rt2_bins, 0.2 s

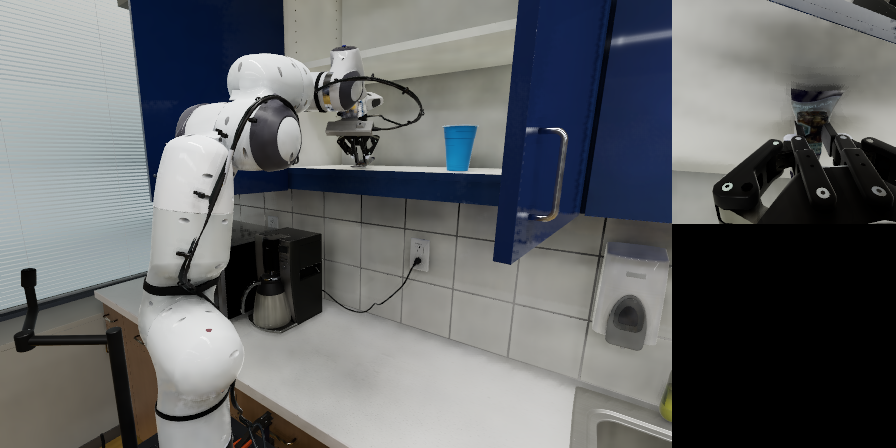R 703 129 668, 51 16 -85, -30 95 0, 24. Camera -249 -474 696, 79 58 -21, 60 -80 0

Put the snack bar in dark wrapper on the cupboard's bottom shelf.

0 128 128 128 128 129 129 255
